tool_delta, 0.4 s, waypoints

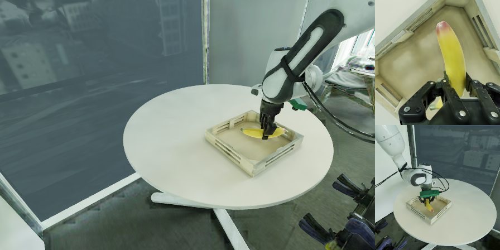R 299 502 656, -1 100 1, -5 1 -100, 34. Camera 563, -2 56 83, 100 4 0

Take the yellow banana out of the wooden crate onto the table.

R543463445498501499467
